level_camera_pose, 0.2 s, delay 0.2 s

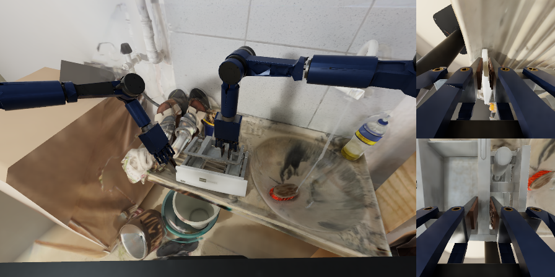R 68 525 444, 3 100 4, 95 -2 -30, 16. L -135 581 417, 44 83 -34, 28 24 93, 9. Base. Camera 619, 0 71 71, 100 0 0
R517631361503600504595498470016 L466645354544583466528524593009 B500500500

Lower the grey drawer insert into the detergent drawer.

R519637361505600505595496470000 L466645354544583466528524593000
